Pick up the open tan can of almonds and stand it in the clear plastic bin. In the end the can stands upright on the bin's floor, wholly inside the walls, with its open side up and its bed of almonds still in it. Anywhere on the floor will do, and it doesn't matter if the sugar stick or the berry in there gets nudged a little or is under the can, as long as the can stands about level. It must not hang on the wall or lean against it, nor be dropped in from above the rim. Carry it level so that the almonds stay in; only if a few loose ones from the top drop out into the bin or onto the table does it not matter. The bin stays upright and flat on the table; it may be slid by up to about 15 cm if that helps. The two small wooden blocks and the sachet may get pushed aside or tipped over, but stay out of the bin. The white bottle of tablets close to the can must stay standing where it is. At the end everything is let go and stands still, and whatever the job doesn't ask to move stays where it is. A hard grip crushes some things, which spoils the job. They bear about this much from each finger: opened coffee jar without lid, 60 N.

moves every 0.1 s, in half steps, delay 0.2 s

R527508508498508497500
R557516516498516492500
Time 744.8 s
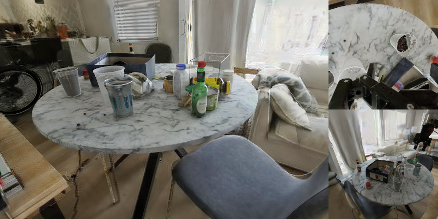C527 R403480399481596519442473577089e335406298

R568520520497518490500
R582526521493522488500
R592526522490524487500
R601524526490528485500
R581516522491522489500
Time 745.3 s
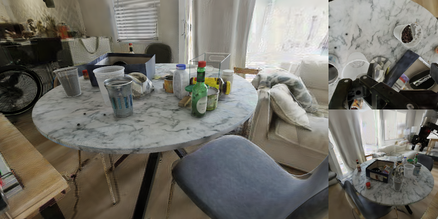C527 R413484402487597521448475582089e337404303

R583516525491522489494
R587516525490524487494
R600518527490528485494
R579514523491522489500
R583516525491522489500
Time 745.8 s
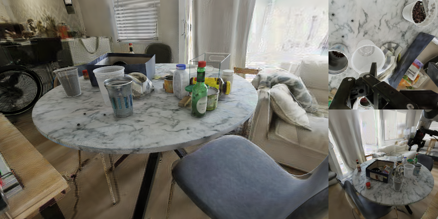C527 R427488406496598519458481589082e343400312

R588516527492524486500
R600518527491526484500
R581514522493522488500
R583516525491522489495
R588518527493524488495
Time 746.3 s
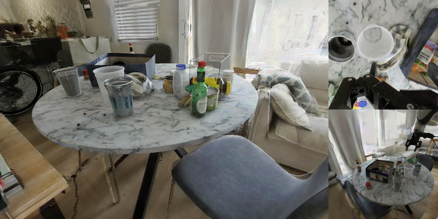C527 R439492409505599516467486593082e349397321

R599518530492526486500
R580514524494522490500
R585518526494522490500
R591518527493524488500
R602520531494528485500
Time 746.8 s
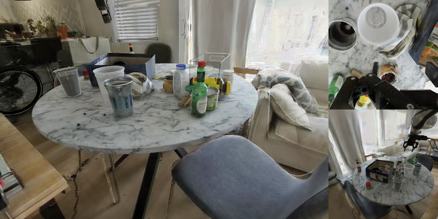C527 R453496413513598512479491597077e358397331

R581514526493522488500
R584518529493522488500
R590518530495524487500
R601518533494526485500
R582514528496520489500
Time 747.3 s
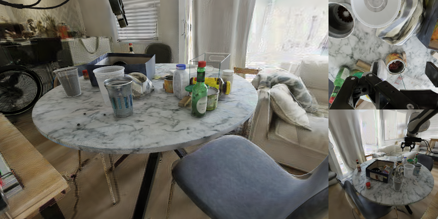C527 R466500416520598507491495599077e367397339

R584518529496522489494
R590518530495524487494
R601518533496526484495
R584514529498520488500
R589518528498522488500
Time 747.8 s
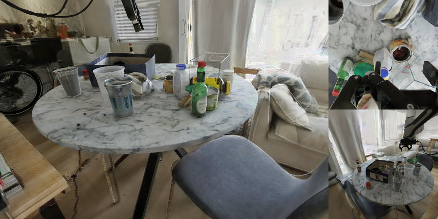C527 R480504420528596500505499600071e377401347

R595518527495524487500
R605520529494528485500
R584514524495522487500
R585518526493522488500
R588516527493524488495
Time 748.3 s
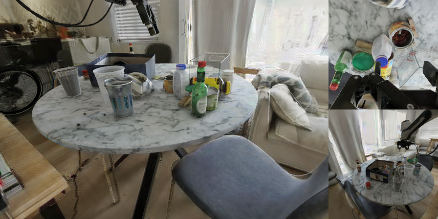C527 R493508424533594495516499599071e386406354

R598516528492528486500
R580512524493522488500
R585516526492522486500
R590518526492524486500
R600520527491528484500
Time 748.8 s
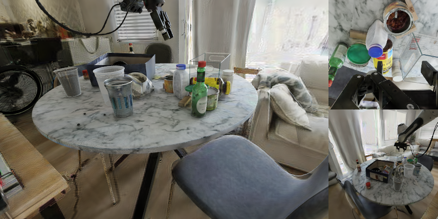C527 R507513428538592489529500596066e396415363

R582514523492522486500
R583526525491524484500
R583534525491526484500
R588542527490530483500
R573532524491524484500
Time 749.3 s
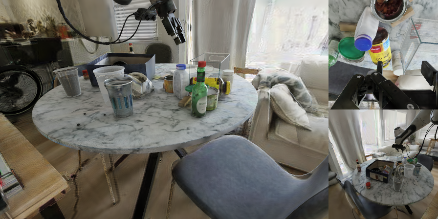C527 R519518431542589482540500592066e403425371

R568544524493516488500
R563548522495510491500
R560550517496506493500
R556546515497506495500
R545542512500506496500
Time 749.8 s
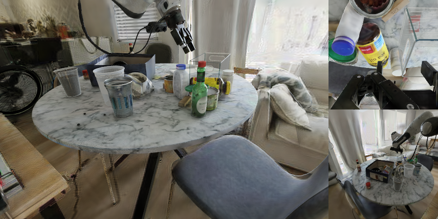C527 R530528435544586474548501587066e410441379

R537536509
R527528508
R522520506
R517514506
R516512505
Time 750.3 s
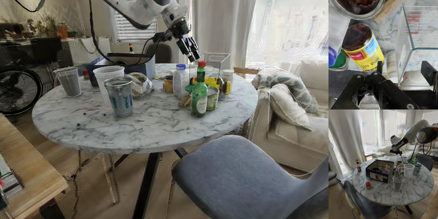C527 R535537436545585473549501587066e414451381

R514512504
R513512502
R513510502
R512504500
R510500501
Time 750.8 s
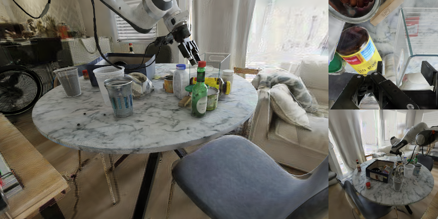C527 R536540437545585474549501587066e415454382

R509496500
R507494501
R506494499
R506494499
R503496498
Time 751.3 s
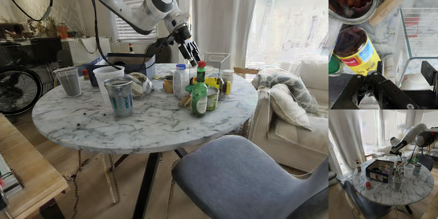C527 R537541437546585474549501587066e416456382

R502498499
R502500499
hold
hold
hold
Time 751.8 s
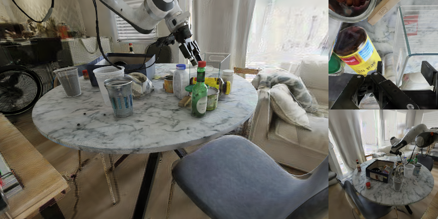C527 R537540437545585473551500586066e416457382

hold
hold
R499498503500500500460
R501498506500500500460
R501498506500500500460
R500500504498500501460
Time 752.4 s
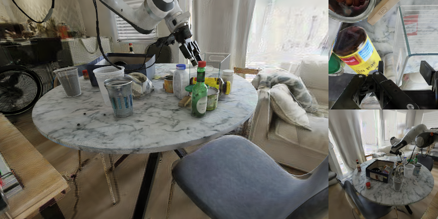C527 R538540437545585473551500586052e416457382

R500502504498500501460
R499502503498500501469
R500502504500498500479
R499502503500498500489
R499500498500488500500
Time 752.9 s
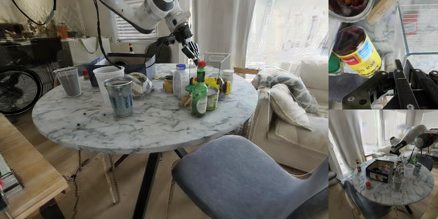C527 R538540437545585472552501586004e416458382

R501500493500480500500
R503500485500466500500
R499500473498454501496
R495500462499448503496
R486500455497444504496
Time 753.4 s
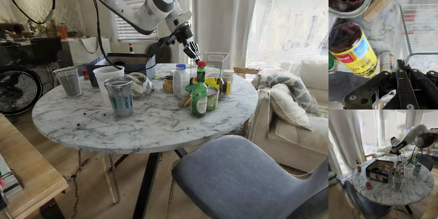C527 R540540438548584477544499590004e417457381

R478500457498444505496
R471500461497446506496
R465500469497456506496
R465500474496456505496
R465500478497452504496
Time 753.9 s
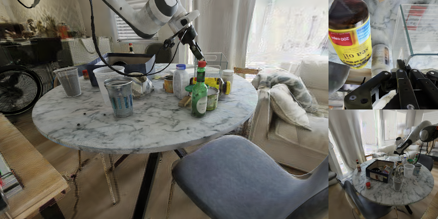C527 R544540432554584493514499599004e418447374

R467500482497460504496
R467500482497460504496
R468500483497460504496
R468500488497468504496
R467500491499478503496
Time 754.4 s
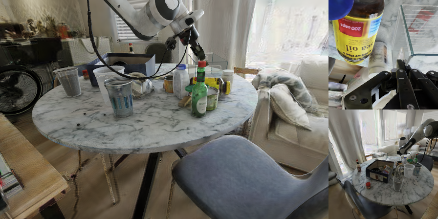C527 R544540430554584503495500600004e420443369

R467500493499486503496
R466500496498490501496
R467500498497492502496
R467500498497492502496
R469500497499492503496
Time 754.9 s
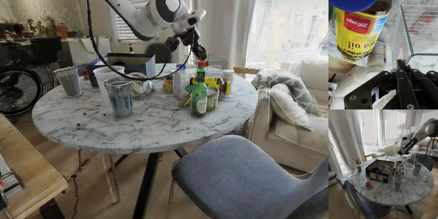C527 R544540429553584508487500599004e421442365

R474500494499494503496
R483502491
R491502489
R498504492
R501504497
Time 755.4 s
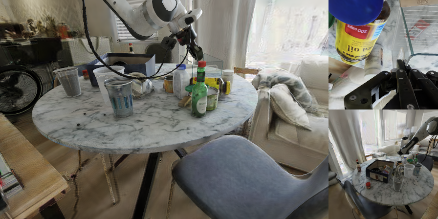C527 R540540429552585509483500599004e420439364

R503504501
R505504502
R505504502
R505504502
R505504502
R505504502
R505504502
R505504502
R505504502
R505502502
R504502503
R504502503
R504502503
hold
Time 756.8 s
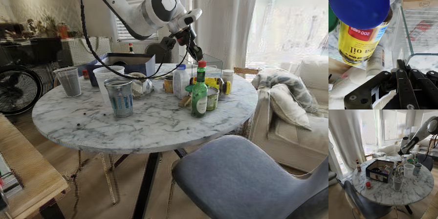C527 R540540429552585509483500598004e419438364

hold
hold
hold
hold
R498500501500502500528
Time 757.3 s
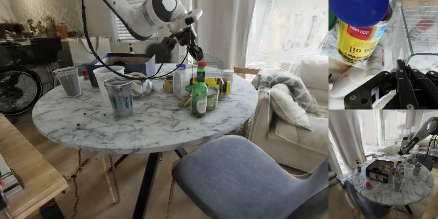C527 R541540429552585509483500599004e420439364

R498498501500502500528
R496466500500502500526
R494436501500500500516
R465428508499494503506
R437426514497488504500
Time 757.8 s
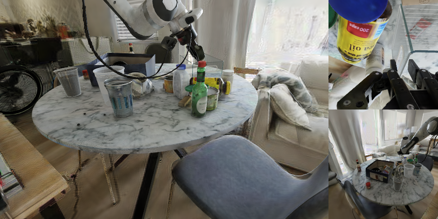C527 R541538429552585509483500599029e419438364

R416440514498484505500
R396468514498480508500
R382490510496478509500
R376504512498476508500
R402504504498482505500
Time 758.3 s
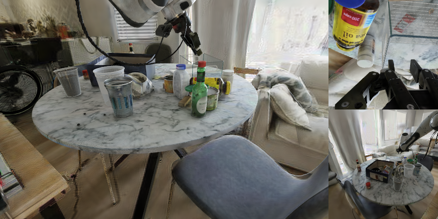C527 R533528435551585512476500597032e415431363

R406514504499482503500
R408520503499484503500
R409526505499484503500
R417524503498486501500
R431522499500490500500
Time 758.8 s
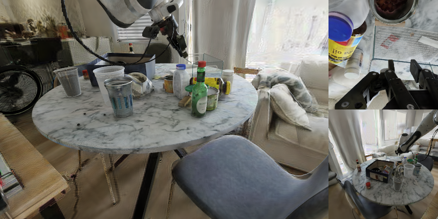C527 R520531439547587516467500595032e410426362

R444518494501494497500
R456516490
R462514489
R465510490
R467506491
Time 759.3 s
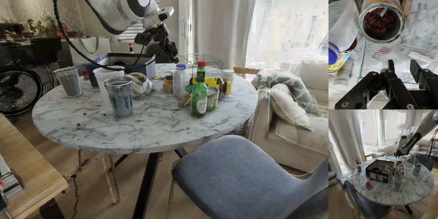C527 R511538442546587518462501593032e408425364

R470506491
R470506491
R471508493
R475504491
R479500491
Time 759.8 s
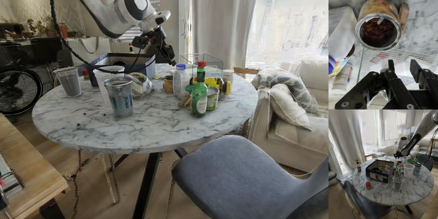C527 R508540442546587518462501593032e407425366

R483498491
R485496490
R485496490
R485496490
R486494492
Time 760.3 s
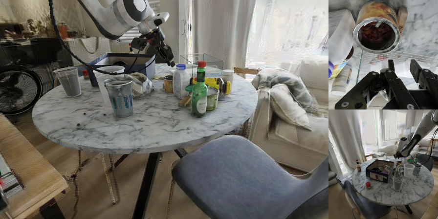C527 R507541442546587518462501593032e407425366

R490492494
R495492498
R499496498
hold
R503504501
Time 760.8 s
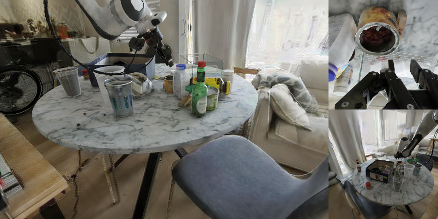C527 R505540441546587519463500593032e405423366

R503504501
R504504503
R504504503
R504504503
R504504503
R504504503
R504504503
R504504503
R504504503
R504502503
R504500503
R504500503
R504500503
